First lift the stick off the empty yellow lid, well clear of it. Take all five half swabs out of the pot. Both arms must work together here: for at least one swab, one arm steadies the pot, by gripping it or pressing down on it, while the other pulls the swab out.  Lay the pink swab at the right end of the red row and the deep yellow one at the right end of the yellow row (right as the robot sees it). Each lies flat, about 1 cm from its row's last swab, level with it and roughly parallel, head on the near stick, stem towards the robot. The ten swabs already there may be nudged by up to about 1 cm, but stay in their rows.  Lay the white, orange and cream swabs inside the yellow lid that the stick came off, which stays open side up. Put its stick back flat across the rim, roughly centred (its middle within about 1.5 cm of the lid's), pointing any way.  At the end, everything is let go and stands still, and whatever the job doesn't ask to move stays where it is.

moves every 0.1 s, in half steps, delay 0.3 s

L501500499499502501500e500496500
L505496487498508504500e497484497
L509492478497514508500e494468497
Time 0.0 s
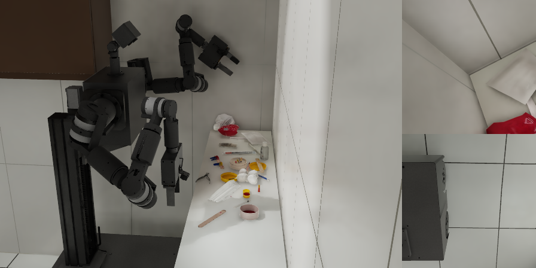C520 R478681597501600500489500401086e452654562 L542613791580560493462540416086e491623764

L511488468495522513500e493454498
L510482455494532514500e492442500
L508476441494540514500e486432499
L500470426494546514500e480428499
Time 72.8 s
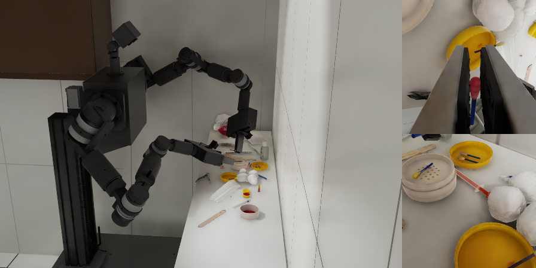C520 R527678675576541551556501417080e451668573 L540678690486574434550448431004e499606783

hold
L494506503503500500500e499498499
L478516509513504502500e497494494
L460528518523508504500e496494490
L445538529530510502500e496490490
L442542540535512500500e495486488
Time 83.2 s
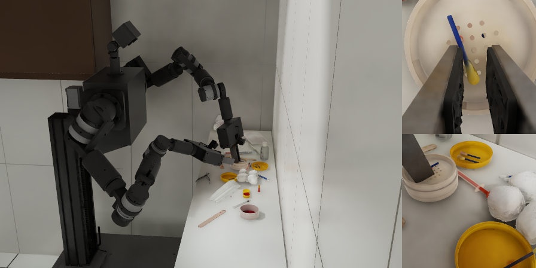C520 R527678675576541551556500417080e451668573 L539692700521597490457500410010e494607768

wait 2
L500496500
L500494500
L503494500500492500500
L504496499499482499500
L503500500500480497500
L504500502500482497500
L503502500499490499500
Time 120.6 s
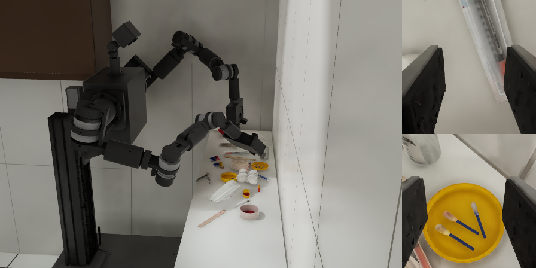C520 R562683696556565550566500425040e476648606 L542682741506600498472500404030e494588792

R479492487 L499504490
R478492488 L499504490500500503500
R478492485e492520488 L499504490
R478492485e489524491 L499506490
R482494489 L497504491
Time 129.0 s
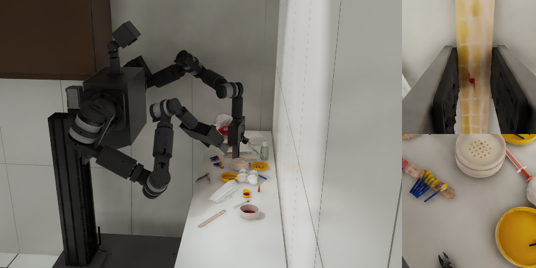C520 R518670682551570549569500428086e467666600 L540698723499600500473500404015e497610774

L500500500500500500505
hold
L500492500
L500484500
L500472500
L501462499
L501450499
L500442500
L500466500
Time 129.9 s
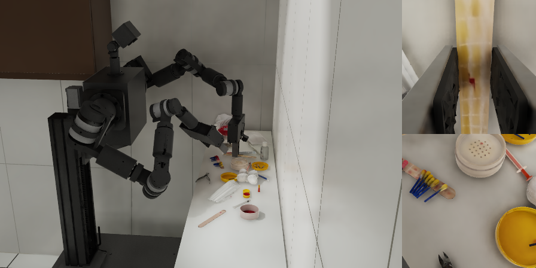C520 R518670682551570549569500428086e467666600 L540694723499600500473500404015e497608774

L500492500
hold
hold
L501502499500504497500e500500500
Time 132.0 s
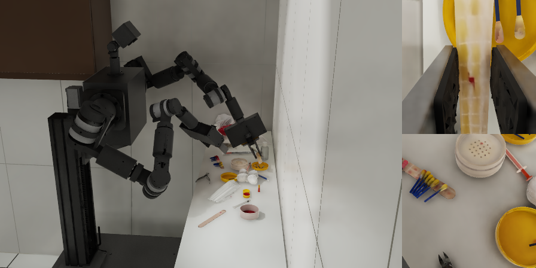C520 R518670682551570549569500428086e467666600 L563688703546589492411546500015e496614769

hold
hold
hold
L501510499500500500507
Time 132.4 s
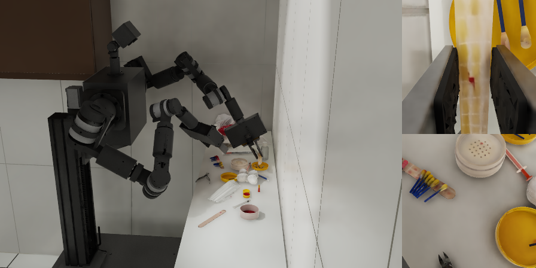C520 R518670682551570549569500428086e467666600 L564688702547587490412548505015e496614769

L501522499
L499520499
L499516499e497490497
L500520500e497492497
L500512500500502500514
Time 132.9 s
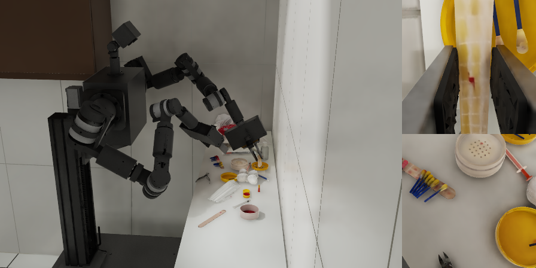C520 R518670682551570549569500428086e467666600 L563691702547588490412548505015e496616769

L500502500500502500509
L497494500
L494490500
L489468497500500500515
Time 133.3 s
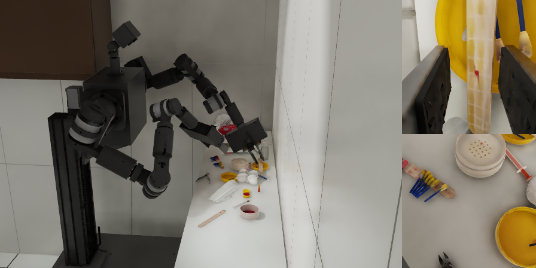C520 R518670682551570549569500428086e467666600 L564693702548587490413549506025e496615768

L482448495500500500515
L472424490500500500524e482428498
L461410484500500500521e473416492
L478442491499500499505
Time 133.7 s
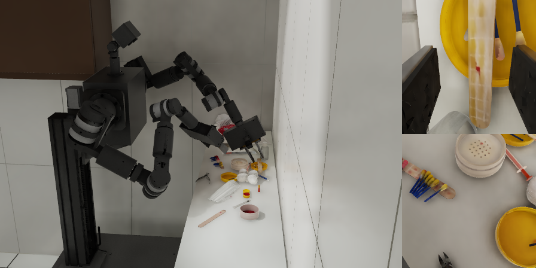C520 R518670682551570549569500428086e467666600 L562689701547587490413548506037e495612769

L496486498
hold
hold
hold
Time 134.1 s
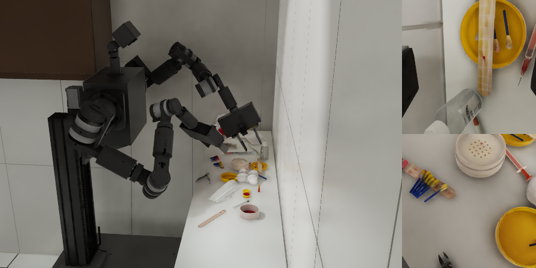C520 R518670682551570549569500428086e467666600 L556675699548587489413548506059e492600768

hold
hold
hold
hold
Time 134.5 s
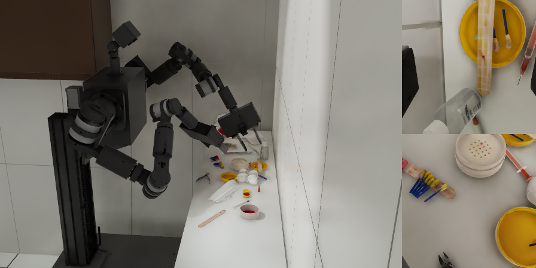C520 R518670682551570549569500428086e467666600 L556675699548587489413548506059e492600768

hold
hold
hold
hold
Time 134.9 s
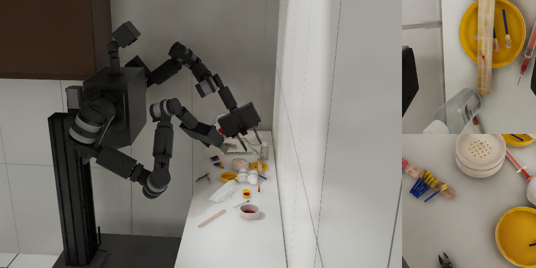C520 R518670682551570549569500428086e467666600 L556675699548587489413548506059e492600768

hold
hold
hold
hold
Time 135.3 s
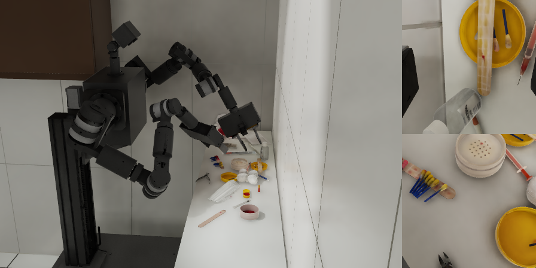C520 R518670682551570549569500428086e467666600 L556675699548587489413548506059e492600768

done
